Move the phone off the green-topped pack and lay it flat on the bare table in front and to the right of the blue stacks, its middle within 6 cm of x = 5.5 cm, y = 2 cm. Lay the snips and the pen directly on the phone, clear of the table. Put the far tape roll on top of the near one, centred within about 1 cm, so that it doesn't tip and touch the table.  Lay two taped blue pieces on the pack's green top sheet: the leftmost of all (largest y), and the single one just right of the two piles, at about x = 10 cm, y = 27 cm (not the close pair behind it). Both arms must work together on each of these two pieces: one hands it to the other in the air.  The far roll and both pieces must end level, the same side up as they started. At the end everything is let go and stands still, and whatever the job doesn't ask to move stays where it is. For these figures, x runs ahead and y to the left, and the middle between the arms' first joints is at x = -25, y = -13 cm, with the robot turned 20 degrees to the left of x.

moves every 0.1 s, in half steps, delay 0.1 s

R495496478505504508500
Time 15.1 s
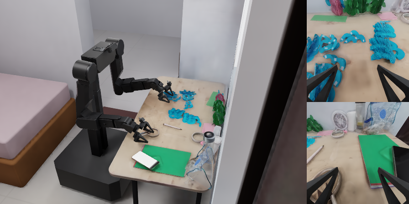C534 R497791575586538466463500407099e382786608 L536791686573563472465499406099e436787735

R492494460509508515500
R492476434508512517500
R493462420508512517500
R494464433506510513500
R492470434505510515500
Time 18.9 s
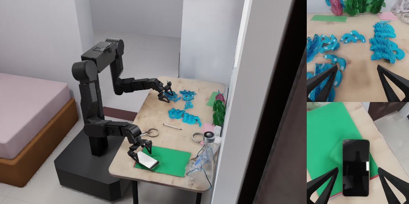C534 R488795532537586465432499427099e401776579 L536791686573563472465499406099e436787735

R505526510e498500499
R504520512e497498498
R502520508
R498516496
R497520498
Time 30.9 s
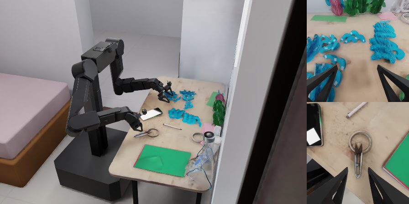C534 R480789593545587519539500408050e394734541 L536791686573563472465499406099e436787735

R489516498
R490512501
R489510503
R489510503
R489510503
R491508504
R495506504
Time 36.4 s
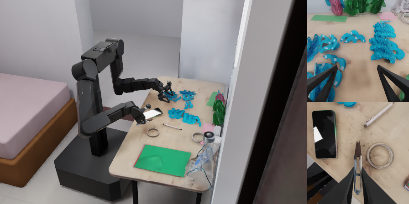C534 R486792612542589520541500409018e409749550 L536791686573563472465499406099e436787735

R514490588502490497500
R505490564502492497500
R508490552502494497500
R509492555
R513492581501492498500
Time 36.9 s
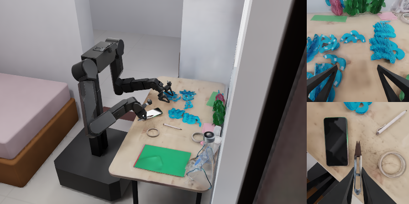C534 R488791627542588520543500410018e418756558 L536791686573563472465499406099e436787735

R509494562501492498500
R510498544
R512504545496498500500
R515500568501494498500e556506539
R513502562e553502535
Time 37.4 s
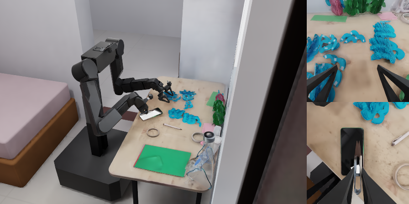C534 R490790645541588524548502412018e428761568 L536791686573563472465499406099e436787735

R513510541496496500500
R509516536
R507508523
R504516505498498499500
R504524493e506488490
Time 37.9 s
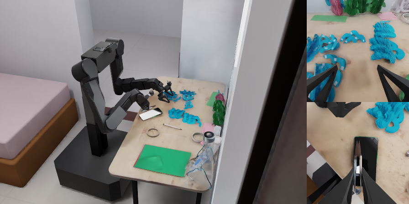C534 R492792653542587525550501413018e435763575 L536791686573563472465499406099e436787735

R499530490e506486487
R499526486
R503518480
R499520483
R498522485
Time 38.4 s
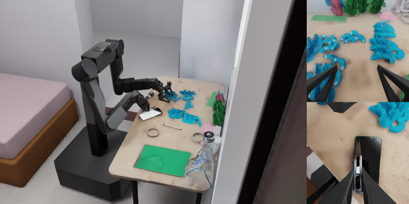C534 R492795654542587526550501414018e436762575 L536791686573563472465499406099e436787735

R498526485
R496522483
R493518484e498492487
R493514484e498490487
R496512483496498502518
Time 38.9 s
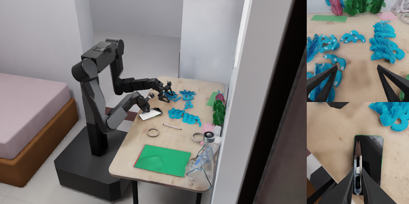C534 R492799654541588526551501414018e436762575 L536791686573563472465499406099e436787735

R503504483497500501518
R504504482496502500512
R504504486
R502502492
R500502496
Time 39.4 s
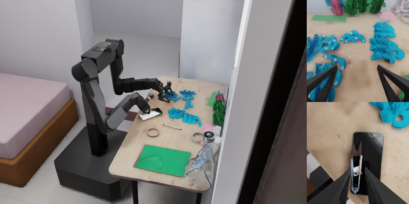C534 R492799653541588525551501414034e436761574 L536791686573563472465499406099e436787735

hold
hold
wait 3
R500476500500500500507
R501454498500500500507
R520436491503508495500
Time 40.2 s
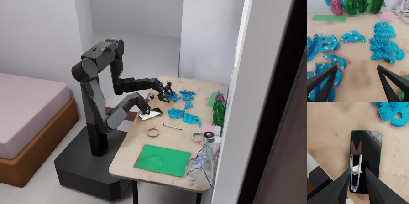C534 R492797651539589522550500413040e437760573 L536791686573563472465499406099e436787735

R532432482506518494500
R548452468505528496500
R556466466504530493500e523482500
R539482482503520495500e523482500
R540490480501520498500
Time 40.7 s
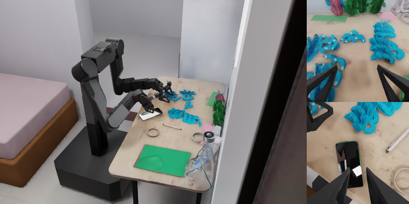C534 R502788641547587513529499404040e440756571 L536791686573563472465499406099e436787735

R542496474503526502500
R538496481503520499500
R547488477502522497500
R551488470504530498500e531480510
R545488481504522498500e531478507
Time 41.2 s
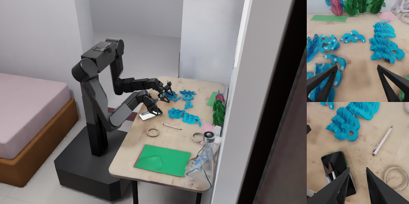C534 R510788633548588504510499401040e443754572 L536791686573563472465499406099e436787735

R547486477499520497500
R545494473503528499500
R537498483503520499500
R544490478503522499500
R548488471503526499500e532478513
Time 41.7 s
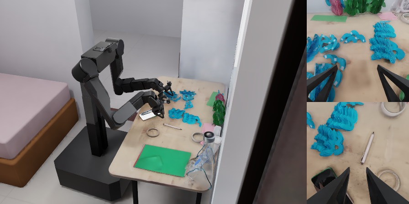C534 R520787624548587493487499401040e449750574 L536791686573563472465499406099e436787735

R549488478502522497500e534476514
R538496484499520497500
R523514493502520501500
R520518503503516502500
R518512502504514500500
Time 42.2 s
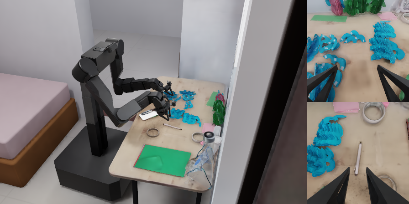C534 R529787616547586483468498405041e454747576 L536791686573563472465499406099e436787735

R511512505504512500500
R505516510503510499500e508504517
R502520515503508499500e508506517
R498522518503504502500
R500520519503504502500
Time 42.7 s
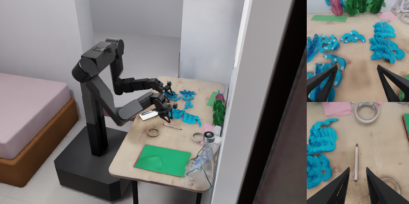C534 R531789614547585478459499409041e456747579 L536791686573563472465499406099e436787735

R497518520505504503500
R496516521
R497510520
R498506518
R497506520
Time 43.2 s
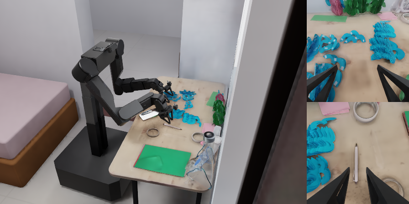C534 R531791614546586477457498410041e456748580 L536791686573563472465499406099e436787735

R497506520
R498504515
R498502508
hold
hold
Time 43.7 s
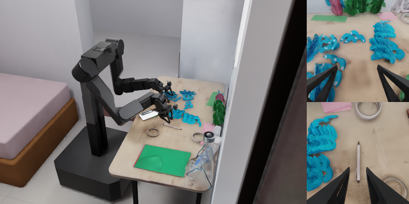C534 R531791616545587479458500409041e456749581 L536791686573563472465499406099e436787735

R505516496
R510528492
R506530490
R503528495
R505522496
R503522499
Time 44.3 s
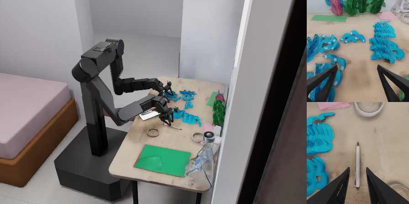C534 R533797615546586479458501409041e454752582 L536791686573563472465499406099e436787735

R501520498
R501514498
R501512498
R501514498
R501518498
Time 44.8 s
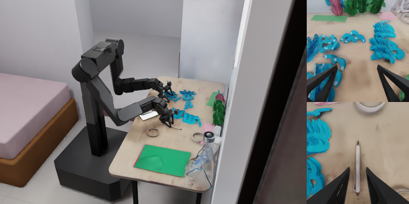C534 R533800614546586479457500409041e453754584 L536791686573563472465499406099e436787735

R500514500
R500508500
hold
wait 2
R500502500500500500495
R500502500500500500495
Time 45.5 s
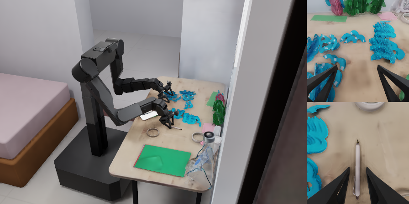C534 R533802614546586479457500410040e453755584 L536791686573563472465499406099e436787735

R500502500500500500494
R499500502500500500494
R499500502500500500495
R501500503500498500494
R501500503500498500494
